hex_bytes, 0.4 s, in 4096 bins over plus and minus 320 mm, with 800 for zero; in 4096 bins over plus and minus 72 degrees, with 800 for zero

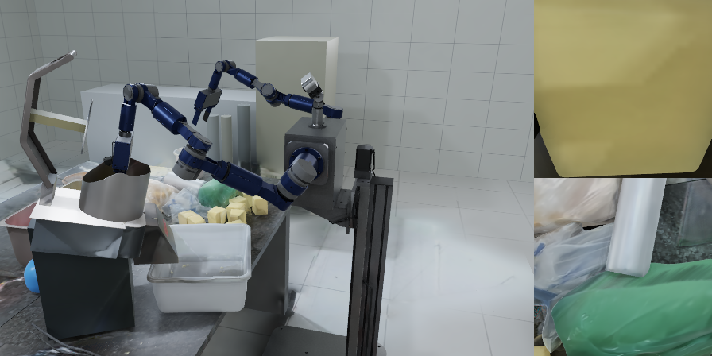R -340 542 2343, -39 90 19, 43 0 90, 86. L -465 536 1372, -21 98 -5, -20 1 98, 62. Base. Head 13 37. Camera 985, 0 34 94, 100 0 0

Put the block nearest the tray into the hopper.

8008008008008008000008028037FC7F98027FE066800800800800800
